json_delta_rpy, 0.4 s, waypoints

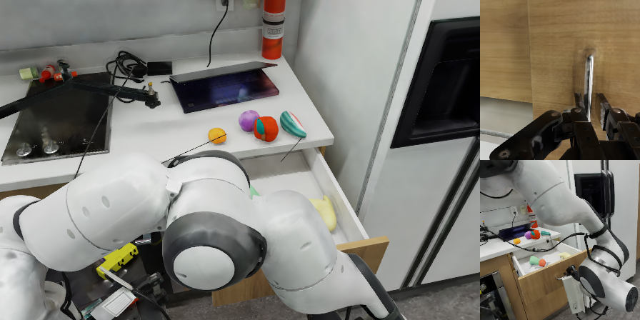R 538 -51 91, 21 94 -28, 7 27 96, 19. Camera 174 -439 960, 32 67 -67, 90 -43 0

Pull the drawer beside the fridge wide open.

{"arm": {"position": {"x": -10.5, "y": -26.1, "z": 5.5}, "rotation": {"roll": 1.0, "pitch": -0.7, "yaw": 0.1}, "grip": 0.88}}
